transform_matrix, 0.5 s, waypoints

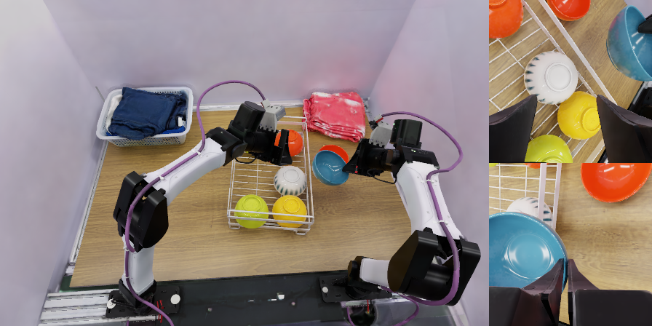R 309 -317 186, 63 31 -72, 0 -92 -40, 6. L 350 -116 206, 30 -77 -56, -67 -59 46, 69. Camera -134 25 896, 56 -3 -83, -6 -100 0
right matrix: 0.779 -0.004 0.626 0.309 -0.251 -0.918 0.306 -0.317 0.574 -0.396 -0.717 0.186; gripper: 0.006
left matrix: 0.681 -0.668 0.299 0.350 -0.237 -0.588 -0.773 -0.116 0.692 0.456 -0.559 0.206; gripper: 0.069

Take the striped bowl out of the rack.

right matrix: 0.813 0.014 0.582 0.297 -0.083 -0.987 0.140 -0.358 0.576 -0.162 -0.801 0.123; gripper: 0.000
left matrix: 0.555 -0.756 0.347 0.345 -0.480 -0.632 -0.609 -0.144 0.679 0.172 -0.714 0.158; gripper: 0.068
